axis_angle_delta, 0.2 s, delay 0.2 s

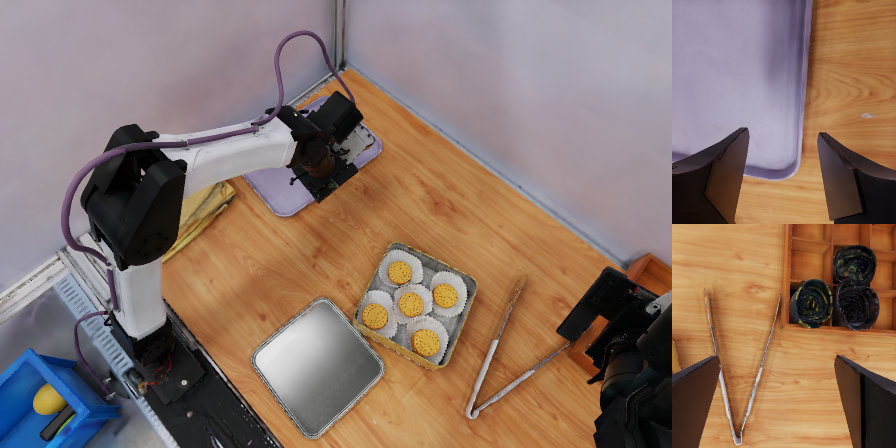R 468 -196 273, 82 -7 -57, 5 -98 19, 86. L 428 333 63, 35 16 -92, -9 -98 -20, 53. Camera 156 2 764, 31 30 -90, 71 -71 0

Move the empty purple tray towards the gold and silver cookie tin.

right position: 0.0 0.0 0.0; rotation: 0.03 -0.68 -0.73 0.1
left position: 0.7 -0.5 0.4; rotation: -0.69 -0.46 -0.55 2.1; gripper: 5.2
